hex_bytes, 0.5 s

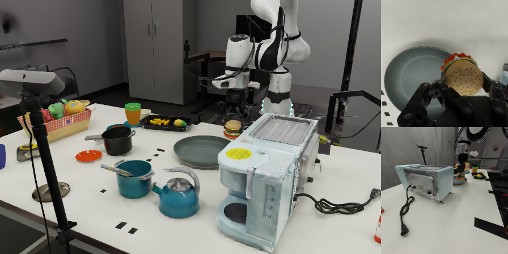R 170 447 1154, 0 100 1, 88 1 -48, 66. Camera 555, 0 36 93, 100 0 0

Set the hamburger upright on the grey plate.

79C74C7FF80580E86AB3D
